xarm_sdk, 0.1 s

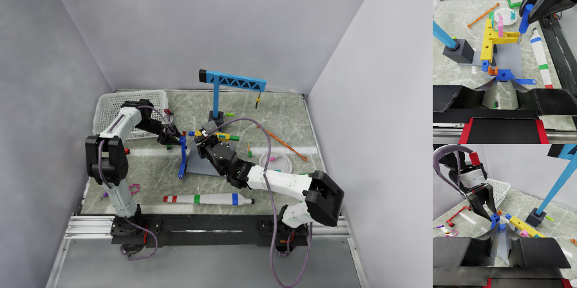R 286 52 249, 83 55 -10, 55 -83 -2, 14. L 332 138 164, -11 -91 -40, -99 11 2, 32. Camera -150 -2 952, 50 -2 -86, 0 -100 2
right.set_servo_cartesian([285.5, 52.2, 248.6, -170.8, -84.2, 24.4])
right.set_gripper_position(140)
left.set_servo_cartesian([332.0, 137.6, 163.8, 176.6, -66.5, -93.0])
left.set_gripper_position(312)

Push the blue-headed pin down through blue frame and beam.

right.set_servo_cartesian([285.6, 52.5, 249.6, -167.5, -84.2, 20.8])
right.set_gripper_position(0)
left.set_servo_cartesian([356.3, 150.4, 165.8, 176.2, -67.4, -93.5])
left.set_gripper_position(0)
